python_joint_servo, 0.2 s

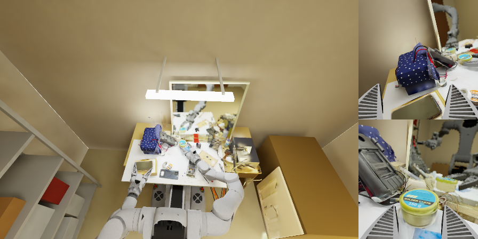R joints -25 -38 -118 -71 79 36 -11, 685 -42 24, 80 53 -27, 55 -84 0, 83. L joints 164 36 -21 -167 -20 22 25, 370 251 226, 94 -2 -34, -13 -95 -29, 119. Camera -96 -50 1313, 65 4 -76, 5 -100 -1
right.servo_j([-0.445, -0.656, -2.063, -1.247, 1.370, 0.623, -0.196])
right.gripper.move(0.083)
left.servo_j([2.859, 0.633, -0.362, -2.911, -0.355, 0.391, 0.445])
left.gripper.move(0.119)

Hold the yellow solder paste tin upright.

right.servo_j([-0.470, -0.605, -2.044, -1.167, 1.393, 0.626, -0.162])
right.gripper.move(0.084)
